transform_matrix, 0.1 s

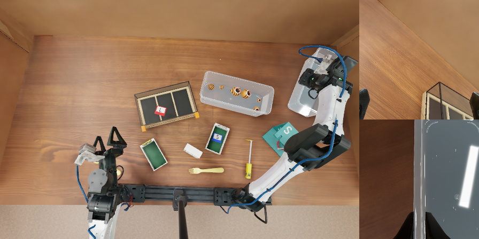R 522 -550 100, 50 -23 -83, -43 -91 0, 8. L 228 286 175, 95 25 -19, 31 -76 58, 94. Camera 156 9 862, 20 0 -98, 4 -100 0
right matrix: 0.754 -0.425 0.500 0.522 -0.357 -0.905 -0.231 -0.550 0.551 -0.004 -0.834 0.100; gripper: 0.008
left matrix: -0.004 0.314 0.949 0.228 0.605 -0.755 0.252 0.286 0.796 0.576 -0.187 0.175; gripper: 0.094

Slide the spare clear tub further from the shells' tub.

right matrix: 0.761 -0.351 0.545 0.529 -0.281 -0.936 -0.210 -0.565 0.584 0.006 -0.812 0.114; gripper: 0.000
left matrix: -0.005 0.313 0.950 0.228 0.605 -0.755 0.252 0.286 0.796 0.576 -0.186 0.175
